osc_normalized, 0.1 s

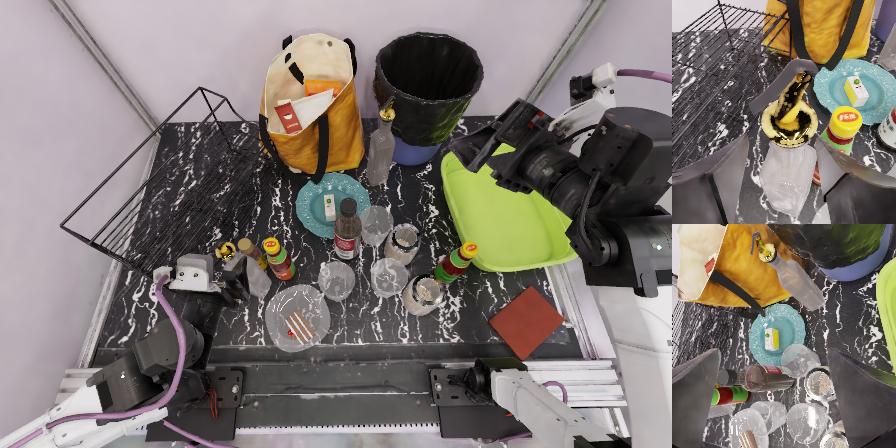R 341 -233 384, 90 27 -35, 5 -85 -53, 86. L 224 201 227, 99 -9 -11, -9 -100 -2, 57. Camera 28 -13 780, 43 1 -90, -1 -100 -2

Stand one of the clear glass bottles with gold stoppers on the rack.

[0.000, 0.000, 0.000, 0.000, 0.000, 0.000, -1.00, -0.001, 0.004, 0.001, 0.004, 0.003, 0.001, -0.31]
